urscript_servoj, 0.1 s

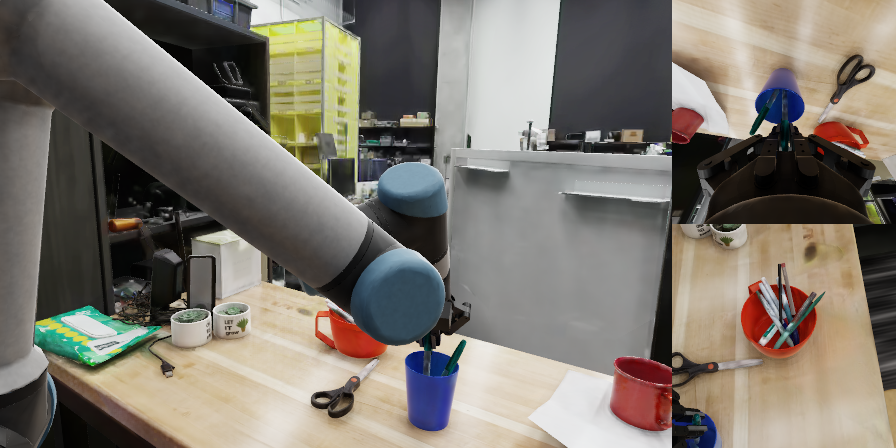R joints -221 -81 119 -150 -66 130, 572 -182 131, 52 9 -85, -23 97 -4, 11. Camera -40 -407 426, 82 54 -19, 55 -84 2
servoj([-3.8492, -1.4111, 2.0760, -2.6181, -1.1546, 2.2758])
rq_move(221)

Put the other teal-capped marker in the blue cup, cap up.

servoj([-3.8513, -1.4050, 2.0841, -2.6310, -1.1520, 2.2746])
rq_move(179)
